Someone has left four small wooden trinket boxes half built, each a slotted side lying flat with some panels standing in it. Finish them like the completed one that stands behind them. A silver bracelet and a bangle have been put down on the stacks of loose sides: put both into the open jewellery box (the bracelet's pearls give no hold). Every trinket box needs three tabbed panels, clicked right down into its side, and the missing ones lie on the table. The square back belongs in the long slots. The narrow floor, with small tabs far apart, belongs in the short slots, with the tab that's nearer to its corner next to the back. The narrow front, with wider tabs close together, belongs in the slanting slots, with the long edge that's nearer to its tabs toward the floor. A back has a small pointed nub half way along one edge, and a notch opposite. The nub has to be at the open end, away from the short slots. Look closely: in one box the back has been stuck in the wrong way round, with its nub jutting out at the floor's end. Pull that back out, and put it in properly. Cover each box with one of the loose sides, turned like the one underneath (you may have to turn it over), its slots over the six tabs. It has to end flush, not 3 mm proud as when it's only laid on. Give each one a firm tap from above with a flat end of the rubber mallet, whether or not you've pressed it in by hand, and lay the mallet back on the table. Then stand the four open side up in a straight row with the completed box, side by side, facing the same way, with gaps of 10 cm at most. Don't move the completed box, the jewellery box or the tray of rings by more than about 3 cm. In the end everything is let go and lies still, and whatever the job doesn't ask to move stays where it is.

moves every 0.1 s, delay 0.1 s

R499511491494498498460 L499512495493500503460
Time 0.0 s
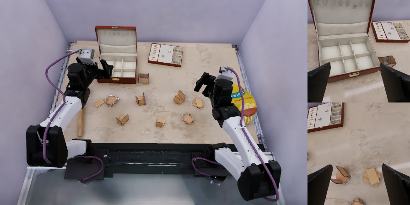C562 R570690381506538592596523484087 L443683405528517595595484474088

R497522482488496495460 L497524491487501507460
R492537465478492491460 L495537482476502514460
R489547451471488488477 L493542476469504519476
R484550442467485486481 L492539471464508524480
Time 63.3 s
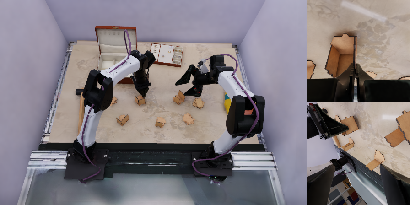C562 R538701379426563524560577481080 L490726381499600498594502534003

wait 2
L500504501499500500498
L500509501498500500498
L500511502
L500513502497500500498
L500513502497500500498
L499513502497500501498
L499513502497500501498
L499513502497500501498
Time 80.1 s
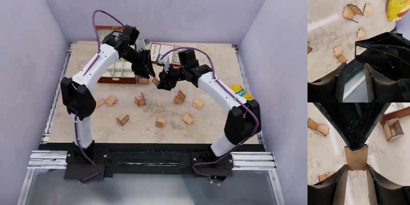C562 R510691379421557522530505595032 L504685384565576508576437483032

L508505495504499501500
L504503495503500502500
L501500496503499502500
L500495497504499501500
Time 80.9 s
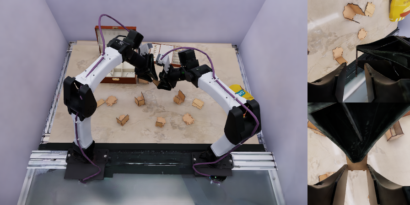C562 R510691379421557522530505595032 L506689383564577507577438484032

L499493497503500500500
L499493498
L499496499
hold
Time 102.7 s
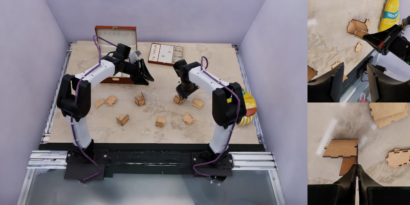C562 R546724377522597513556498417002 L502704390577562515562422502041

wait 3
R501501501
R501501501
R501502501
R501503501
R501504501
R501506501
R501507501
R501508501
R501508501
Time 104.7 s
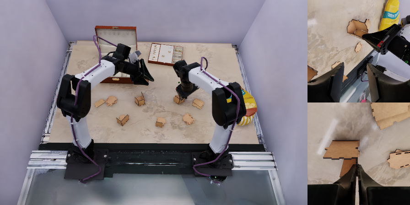C562 R546725377521597514556499417002 L502704390577562515562422502041

R500503498
R500503498
R499502498
R499502497
R499502497
R499502498
R499502498
R499502498
R499502498
R499502498
R503514489494499499499
R506526480489500497499
R509537470484499496499
R512548460479500494499
R515555453475500493499
R518561444472500492499
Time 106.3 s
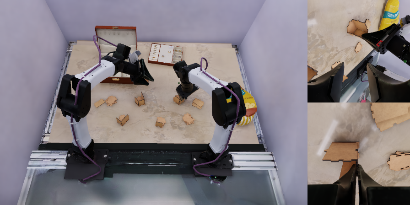C562 R546726378522596514556499417002 L502704390577562515562422502041

R520564439470500491499
R522567434467500490499
R500500500500500500499
R500500500500500500499
R501493501
R502498497
R502497497
R502496497
R502495498
R502494497
R502494498
R502491496
R502489495497500499499
R501487496
R501486497498499500499
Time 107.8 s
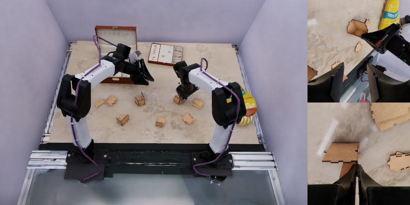C562 R546726377522597514556499417002 L502704390577562515562422502041

R500486498
R500487499
R500487499
R500487499
R500487499
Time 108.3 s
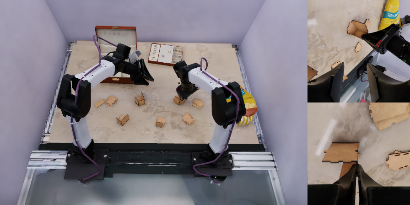C562 R546726377522597512556498417002 L502704390577562515562422502041

R500487501
R499489504
R499491506503500501499
R499494505503501500499
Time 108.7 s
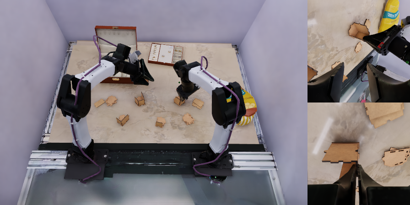C562 R546724375522597510557495418002 L502704390577562515562422502041

R500495504503501500499
R500496504503501500499
R500497503
R500497503
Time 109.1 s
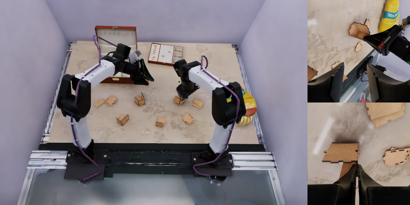C562 R546724376522597510557496418002 L502704390577562515562422502041

R500497503
R500498503
R500499502
R501500502
R501501502
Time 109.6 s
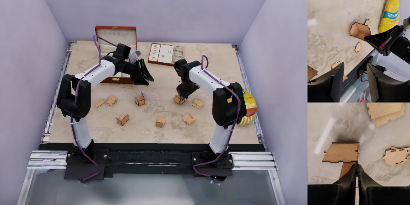C562 R546723376522597511557497418002 L502704390577562515562422502041

R501501501
hold
hold
hold
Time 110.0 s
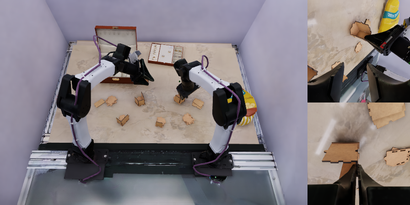C562 R546723377522597512557498418002 L502704390577562515562422502041

hold
R501501499
R501501499
R501504499
R500507498
R500511498
R501515497
R501514498
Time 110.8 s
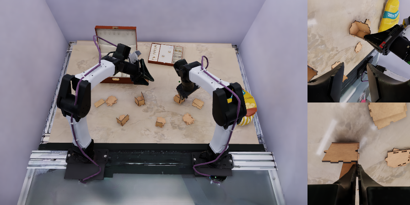C562 R546724377522597513556498417002 L502704390577562515562422502041

R501513499
R500509499
R500508498
R501508498
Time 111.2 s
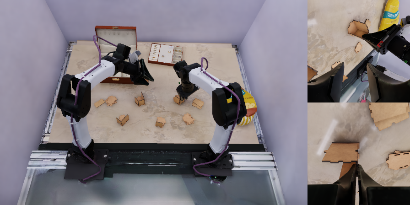C562 R546725377522597514556499417002 L502704390577562515562422502041

R502508497
R502508497
R501507496
R500506497
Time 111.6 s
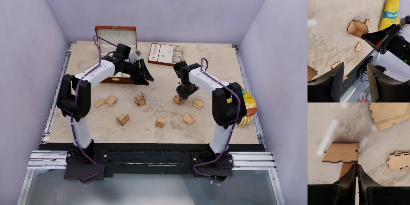C562 R546726377522597514556499417002 L502704390577562515562422502041

R500505498
R501504499
R501504499
R500503499
R500503499
R500503499
R501503499
R500503499
R500503499499500500514
R500503499499499500513
R500503499499500500511
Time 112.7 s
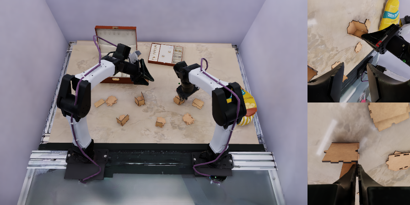C562 R546727377522597513556498417008 L502704390577562515562422502041

hold
R499497500
R499495501
R500495500
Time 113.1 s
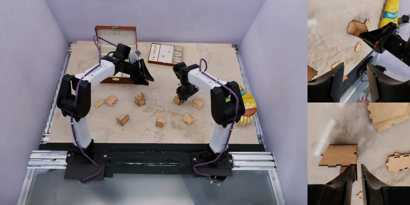C562 R546728376523597511556496417014 L502704390577562515562422502041

R500496499500500501500
R501489496499499500500
R502483494498499500500
R502475495
R501466497
R498464502502500502500
R498466504503500502500
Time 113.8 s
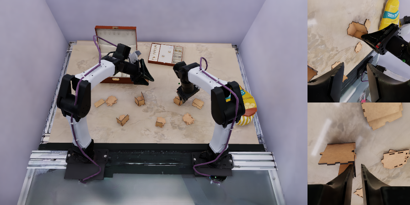C562 R547725375524597509556493418014 L502704390577562515562422502041

R498472503503500502500
R498476504503500502500
R498480503503500502500
R498482503503500502500
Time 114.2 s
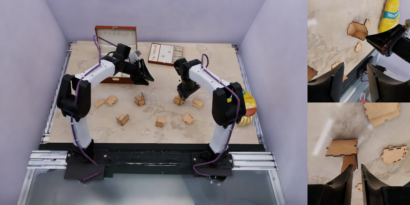C562 R547721376524597510556495418014 L502704390577562515562422502041

R498483503503500502500
R498483503503500502500
R498483503503500502500
R498484503503500502500
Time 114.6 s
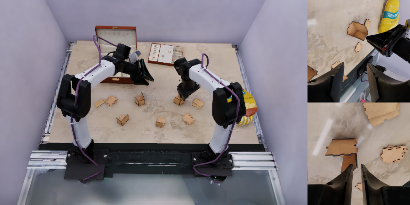C562 R547721376524597509556494418014 L502704390577562515562422502041

R498485503503500502500
R499491501
R499497500
R500502499
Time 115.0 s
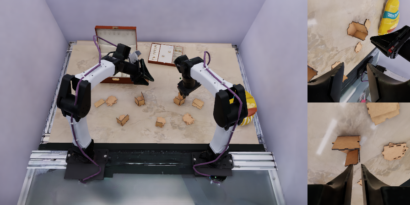C562 R546716377522597513556498417014 L502704390577562515562422502041

R499503499
R499503500
R499503500
R499502500
R499502500
R499502500
R500502500
R500502500
R500502501
R500502501
R500502500
R500502501
R500502500
R500502500
R500502500
R501494497498497499526
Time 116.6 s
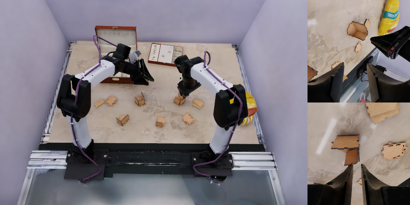C562 R546716376522597513556498417014 L502704390577562515562422502041

R502485493496495499526
R504482495494483500519
R505483497492472501500
R511492499490458502500
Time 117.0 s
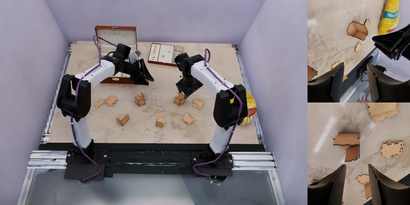C562 R546712377520597513562497422039 L502704390577562515562422502041

R515500501488448502500
R518505502488440502500
R518507504490436503500
R517506507493434505500
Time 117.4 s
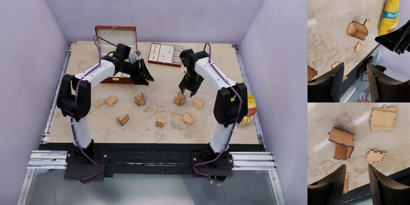C562 R551712377514599508589491455039 L502704390577562515562422502041

R517505509495434506500
R516506511498434506500
R516506512500434506500
R515507513503434507500
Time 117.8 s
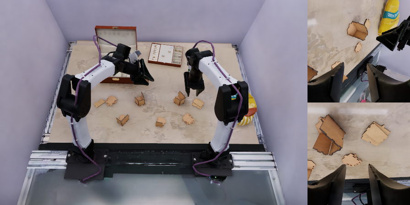C562 R557714378504600506599495513039 L502704390577562515562422502041

R515509512504435507500
R515515511505442506500
R513517511507449505500
R507524509507466504500
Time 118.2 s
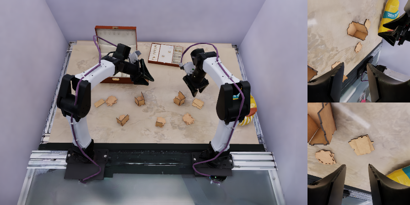C562 R563717381495600506578500563039 L502704390577562515562422502041

R503529507507481503500
R499526504505491503500
R498521501504497503500
R498514500502498503500
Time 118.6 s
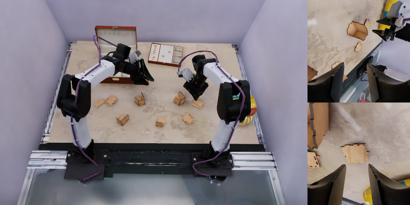C562 R566726381493600506564500577039 L502704390577562515562422502041

R499512497500499502500
R498508497
R498507497
R498507497
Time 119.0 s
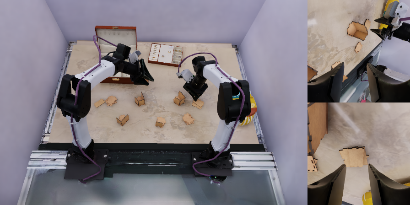C562 R566728382493599507563499577039 L502704390577562515562422502041

R498507496
R498506496
R498506496
R499505496
R499503498
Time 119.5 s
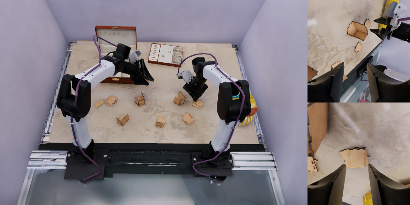C562 R566729381492599507563500578039 L502704390577562515562422502041

hold
hold
hold
hold
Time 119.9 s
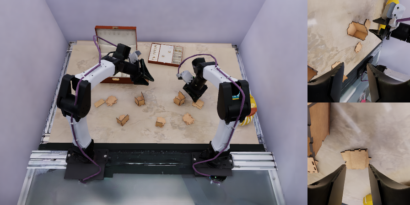C562 R565730381491599506563501578039 L502704390577562515562422502041

hold
R500505502502501500500
R499510503
R499510504503502501500
R499510504
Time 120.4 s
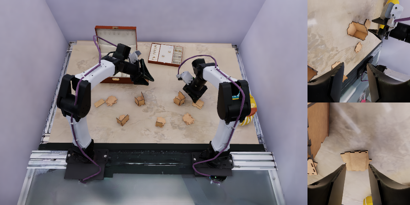C562 R565731381491599507563500578039 L502704390577562515562422502041

R499509504
R499508502
R499508502500501500500
R500508501
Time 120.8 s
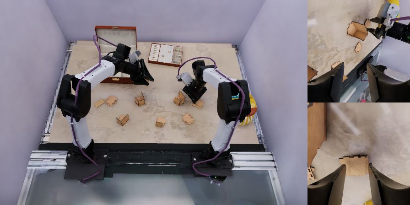C562 R565734381490599509563499578039 L502704390577562515562422502041

R500509500
R500508499
R500505500
R500503501
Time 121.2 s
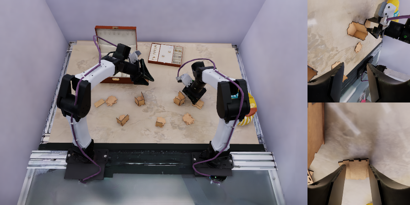C562 R565736381491599508563500578039 L502704390577562515562422502041

R500502501
R500502501
R500502501
R500502501
R500502501
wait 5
R500501501500501500461
R500502500500500500461
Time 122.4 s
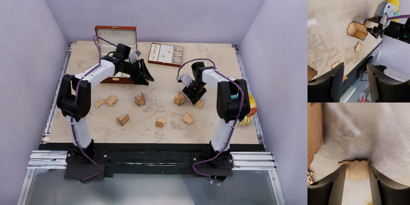C562 R565736381491599509563499577035 L502704390577562515562422502041

R499502498499500500472
R498502498498500500472
R498501498498500500472
R499501498
R499501498
R499501498
R498501498
R498501498
R499501498
R498501498
R498501498
R499493493496500500490 L494499503506497506492
R500485488494500499490 L489498507511493511492
R500471485493501500490 L481483505523489520494
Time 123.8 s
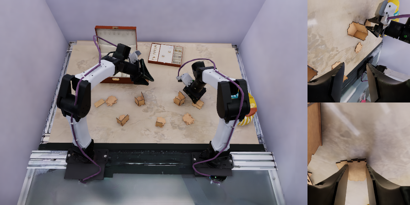C562 R566736382491599509564499577030 L502705391576563516563423502037

R499457484493503500490 L474468501533487526500
R489442491494513504490 L475453495538488526500
R481430498496522508490 L477447493539488525500
R468435505497536514490 L488468497530491519500
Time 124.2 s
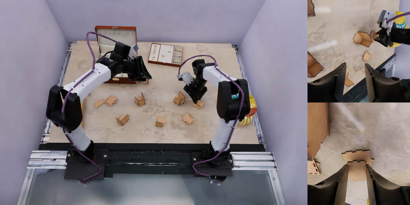C562 R565730380490599504568504573030 L498692390563566542575436487033

R458446508496546519490 L499491501520493514500
R453459504491552521490 L504515505509496510500
R450465503488555523490 L507525508503498506500
R449467506484555523490 L506522509501499505500
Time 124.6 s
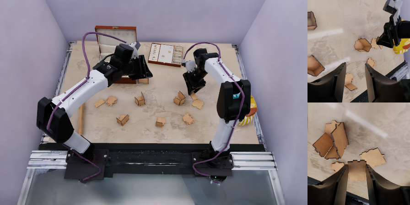C562 R555718384477597509590517541030 L499684387556561556581446478033

R449470507481555524490 L505521509500499504500
R448470510478553524490 L503516507501499504500
R448469510477552525490 L501511506502499503500
R447467513476551525490 L500508506502499503500
